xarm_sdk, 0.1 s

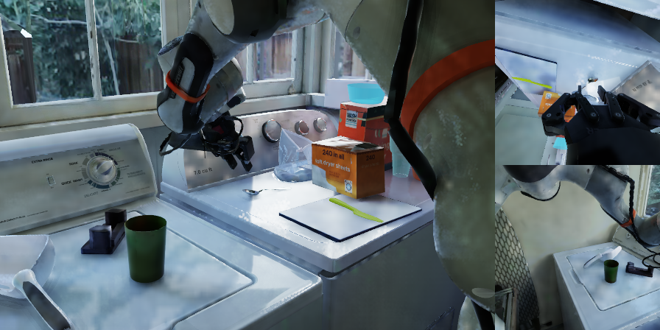R 689 -354 108, 0 -55 -83, 99 11 -7, 41. Camera -45 367 403, 67 -69 -28, -71 -70 0
arm.set_servo_cartesian([689.3, -354.0, 108.0, -175.1, 33.1, 98.8])
arm.set_gripper_position(415)

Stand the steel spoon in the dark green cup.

arm.set_servo_cartesian([705.8, -426.4, 102.2, -177.2, 40.9, 91.5])
arm.set_gripper_position(417)
